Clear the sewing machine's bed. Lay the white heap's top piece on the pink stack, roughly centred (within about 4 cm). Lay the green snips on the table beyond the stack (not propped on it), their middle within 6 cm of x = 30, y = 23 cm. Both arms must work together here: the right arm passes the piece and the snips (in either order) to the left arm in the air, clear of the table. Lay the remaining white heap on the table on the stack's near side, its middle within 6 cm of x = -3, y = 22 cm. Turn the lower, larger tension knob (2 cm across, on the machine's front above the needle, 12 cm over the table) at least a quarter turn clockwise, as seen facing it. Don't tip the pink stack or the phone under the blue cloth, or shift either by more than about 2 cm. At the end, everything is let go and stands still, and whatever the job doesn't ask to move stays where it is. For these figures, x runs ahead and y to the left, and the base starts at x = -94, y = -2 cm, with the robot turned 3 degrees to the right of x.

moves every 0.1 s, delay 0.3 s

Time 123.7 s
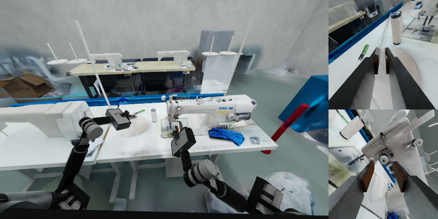C537 R521624371494500600550414503034e599661278 L450633396554547569567525430009e386656290 E500537

Re497503492
Re497503493
hold
hold
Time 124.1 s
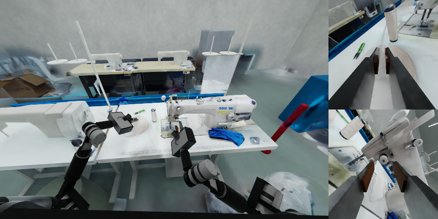C537 R521624371494500600550413503034e599661278 L452635395554547570567527431009e387658287 E500537

hold
L500500500501500500540
L500500500501500500540
L500500499500500500540
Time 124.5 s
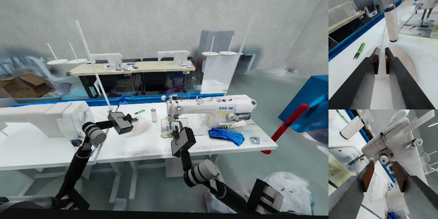C537 R521624371494500600550413503034e598661276 L452635395554547570567527431009e387659287 E500537

L500499500500500500526
L500499500500500500512
hold
hold
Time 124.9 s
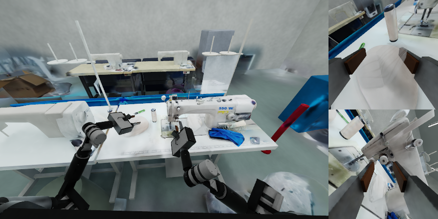C537 R521624371494500600550413503034e598661276 L452635395554547570567527431072e387659286 E500537

hold
hold
hold
hold
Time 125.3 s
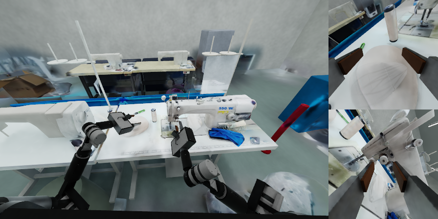C537 R521624371494500600550413503034e598661276 L452635395554547570567527431073e387659286 E500537

hold
hold
hold
hold
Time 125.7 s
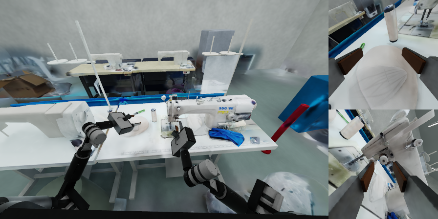C537 R521624371494500600550413503034e598661276 L452635395554547570567527431073e387659287 E500537

L502497498499501500500
L504494496497502501500
L506489494495504501500
L508485492494505501500
L509484491494505501500
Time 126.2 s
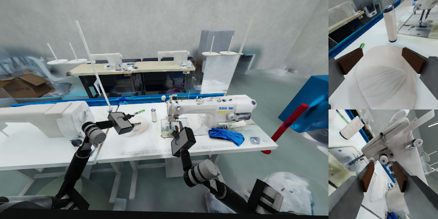C537 R521624371494500600550413503034e598661276 L453635394554549568565526429073e387657289 E500537

L509484491494505501500
L509483491493505501500
L509483492493505501500
L501471493490505502500
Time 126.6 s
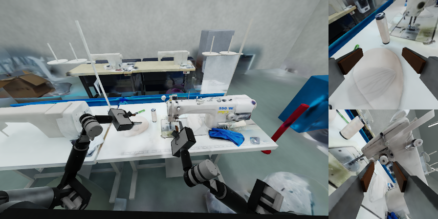C537 R521624371494500600550413503034e598661276 L456629389558557558559520422073e387651299 E500537

L494460493485506503500
L493461496488505502500
L493469498491503502500e509465528
L496484499495501501500e509482514
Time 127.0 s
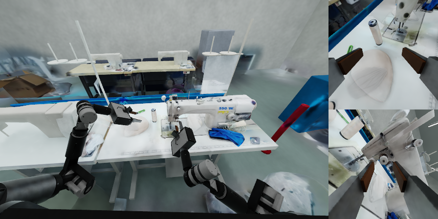C537 R521624371494500600550413503034e598661276 L457618385560568542552507415073e389640311 E500537

L501493501
hold
hold
hold
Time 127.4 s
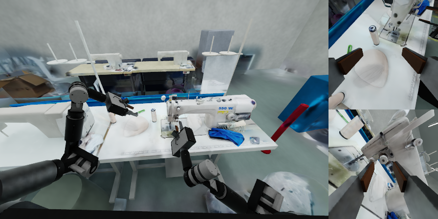C537 R521624371494500600550413503034e598661276 L455610385560572535550501413073e391629321 E500537

L495510503497497504496
L490519506495495507500
L484531509491492511488
L478541512488488515489
L478542512488487516485
L479541512488488516488
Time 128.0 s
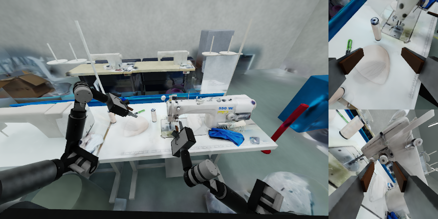C537 R521624371494500600550413503034e598661276 L451619387549581533557499418065e390627322 E500537

L489535509492494510493e507500500
L497530505497498504500e506508494
L500523502498500502500
L501516501
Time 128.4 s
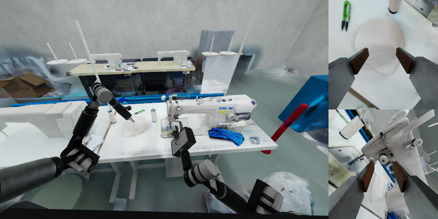C537 R521624371494500600550413503034e598661276 L443636392526593525569501427050e391626323 E500537

L501508501
L500502500
hold
hold
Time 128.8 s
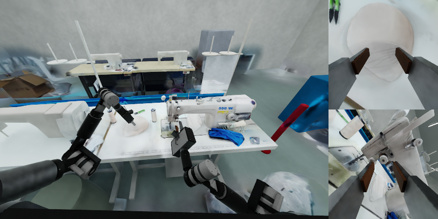C537 R521624371494500600550413503034e598661276 L443643393525594524569500428049e392628322 E500537

L499501500
L499502500
L500502500
L500503500
L500503500
L500502500
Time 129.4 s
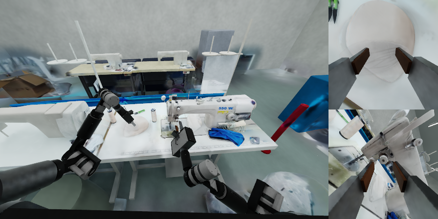C537 R521624371494500600550413503034e598661276 L443644393525594524569500428049e392628321 E500537

L500502500
hold
L500502500
L500503500
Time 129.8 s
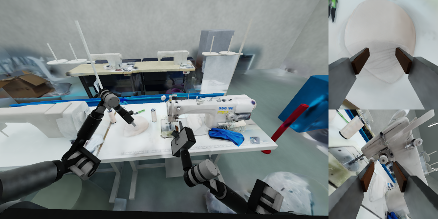C537 R521624371494500600550413503034e598661276 L443645393525594524569500427049e391629321 E500537

hold
L499501500
L499502500
hold
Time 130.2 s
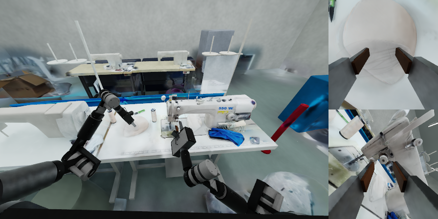C537 R521624371494500600550413503034e598661276 L443645393525594524569500427049e391629321 E500537

L500501500
L500502500
hold
L500502500
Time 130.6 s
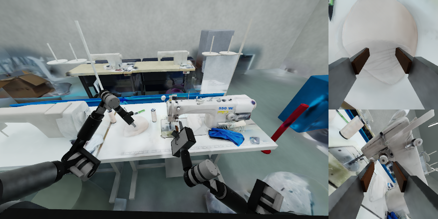C537 R521624371494500600550413503034e598661276 L443646393525594524569500428049e391629321 E500537

hold
L500501499
L500502500
L500502500
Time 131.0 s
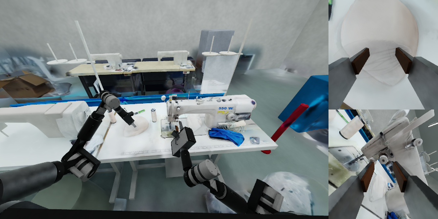C537 R521624371494500600550413503034e598661276 L443647393525594524569500427049e391630320 E500537

hold
hold
hold
hold
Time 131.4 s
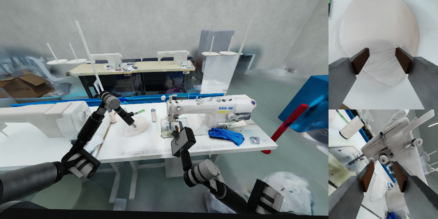C537 R521624371494500600550413503034e598661276 L443647393525594524569500427049e391630320 E500537

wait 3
L500500500499500499500
L500500500498500498500
L500500500498500498460
L500500500499500499460
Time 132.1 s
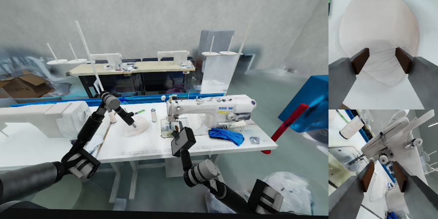C537 R521624371494500600550413503034e598661276 L443647393525594523569500427049e391630320 E500537

L500500500500500500480
L500500500500500500495
hold
hold
